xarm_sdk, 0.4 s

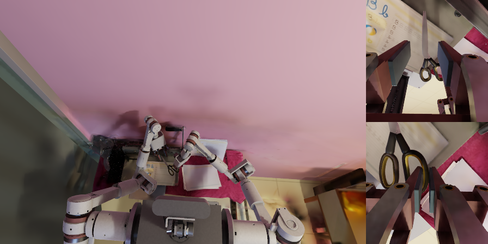R 343 40 132, -3 18 -98, 69 -71 -15, 7. L 389 132 175, -24 -17 -95, 56 -83 1, 34. Camera -17 -2 1323, 49 2 -87, 6 -100 1
right.set_servo_cartesian([342.8, 40.4, 132.2, -171.2, -6.0, 43.3])
right.set_gripper_position(81)
left.set_servo_cartesian([389.5, 132.3, 175.3, 179.7, 17.4, 34.2])
left.set_gripper_position(365)

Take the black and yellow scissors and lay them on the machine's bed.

right.set_gripper_position(0)
left.set_servo_cartesian([372.3, 118.9, 138.6, 179.7, 17.3, 34.8])
left.set_gripper_position(313)
